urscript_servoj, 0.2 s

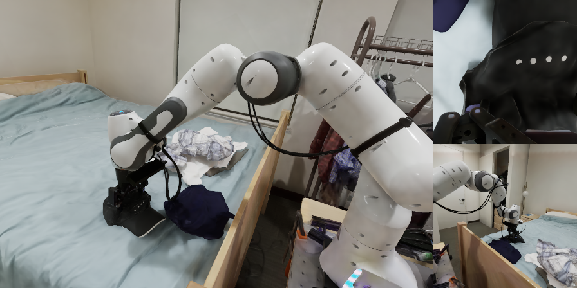R joints 1 54 4 -84 -5 136 12, 699 54 31, -3 0 -100, 7 100 0, 88. Camera 197 530 592, 35 -84 -41, -90 -42 10
servoj([0.0133, 0.9353, 0.0762, -1.4741, -0.0924, 2.3707, 0.2181])
rq_move(0)

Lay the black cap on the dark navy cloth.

servoj([0.0137, 0.9583, 0.0738, -1.4625, -0.0940, 2.4124, 0.2197])
rq_move(116)
